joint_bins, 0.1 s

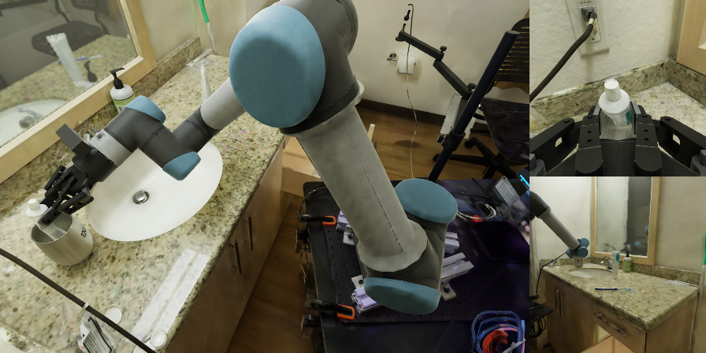R joints -208 -54 100 -171 -25 -46, -6 753 142, -69 64 -34, 70 71 -10, 30. Camera -353 322 618, 67 -1 -74, -1 -100 0

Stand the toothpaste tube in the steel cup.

128 128 128 128 128 128 179
